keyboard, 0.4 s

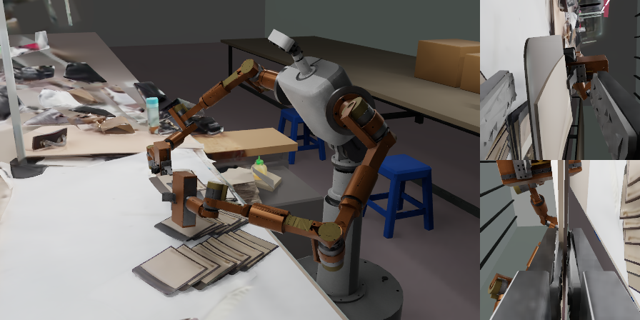R -249 652 1629, 39 4 -92, 0 100 5, 2. L -225 631 1436, -51 14 85, 5 -98 19, 36. Base. Head -8 57. Camera 862, 0 34 94, 100 0 0

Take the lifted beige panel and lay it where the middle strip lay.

R> a22 f31 w40 i2 j1 x2 L> d1 f1 x1 B 0 0 0.2
